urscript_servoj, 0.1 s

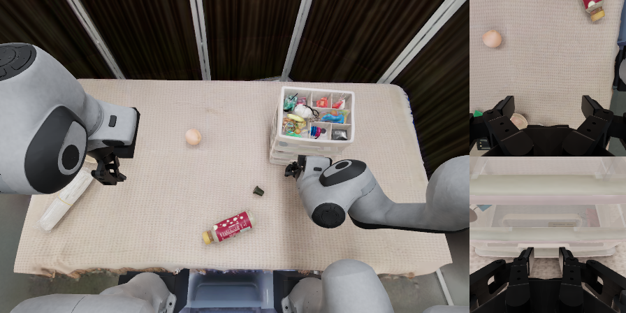R joints 103 -32 -115 -156 -153 146 85, 420 -238 33, 63 -5 -78, -8 -100 0, 33. L joints 1 -41 -1 -154 -1 113 45, 332 246 309, 1 0 -100, -100 -1 -1, 85. Camera 131 -19 860, 36 1 -93, 2 -100 -1
servoj([1.7954, -0.5536, -2.0104, -2.7300, -2.6710, 2.5549, 1.4830]) # right
rq_move(156) # right
servoj([0.0126, -0.7173, -0.0115, -2.6810, -0.0125, 1.9750, 0.7781]) # left
rq_move(0) # left

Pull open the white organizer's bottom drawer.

servoj([1.8238, -0.5860, -2.0397, -2.7178, -2.6754, 2.5356, 1.4613]) # right
rq_move(92) # right
